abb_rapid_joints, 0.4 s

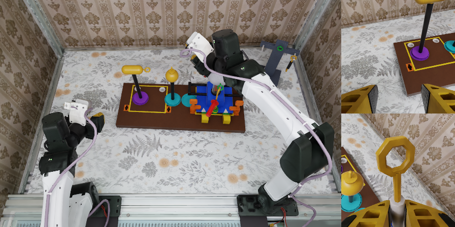R joints 28 93 88 -26 -3 -29, 428 -67 302, 73 45 -51, 67 -63 39, 11. L joints 11 36 29 -21 23 12, 266 288 201, 87 -24 -43, -26 -97 1, 44. Camera -171 2 959, 50 3 -87, 0 -100 -3
T_ROB_R: MoveAbsJ [28.3,92.5,88.4,-25.8,-3.5,-29.3], vmax, fine, tool0;
T_ROB_R: g_MoveTo 11.1;
T_ROB_L: MoveAbsJ [11.3,35.7,29.4,-21.2,23.3,12.0], vmax, fine, tool0;
T_ROB_L: g_MoveTo 43.7;

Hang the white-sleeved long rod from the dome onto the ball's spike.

T_ROB_R: MoveAbsJ [28.0,92.4,85.8,-24.1,-5.0,-29.2], vmax, fine, tool0;
T_ROB_R: g_MoveTo 0.0;
